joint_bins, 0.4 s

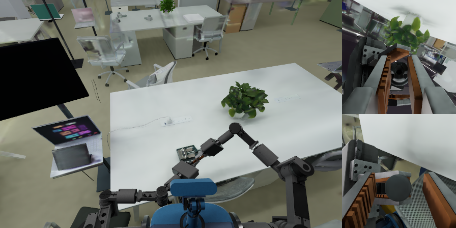R joints 32 70 -55 -37 -84 -159, 406 -108 217, -27 71 -65, 13 -64 -76, 34. L joints 7 81 -102 14 45 76, 388 -93 207, 65 -74 -18, 62 65 -44, 12. Camera -41 78 1137, 67 -2 -75, -3 -100 0

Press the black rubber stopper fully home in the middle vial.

128 128 128 128 128 128 116 129 128 129 130 127 129 27
